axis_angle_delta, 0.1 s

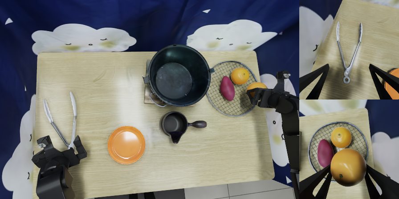R 413 -494 95, 45 -1 -90, -13 -99 -5, 70. L 290 268 87, 57 14 -81, 24 -97 0, 99. Camera 334 26 733, 14 -12 -98, -9 -99 10

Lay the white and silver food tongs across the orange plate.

right position: 0.0 -0.2 0.2; rotation: -0.43 -0.34 0.84 0.3; gripper: 4.5
left position: -0.4 0.1 -0.4; rotation: 0.11 0.77 -0.63 0.9
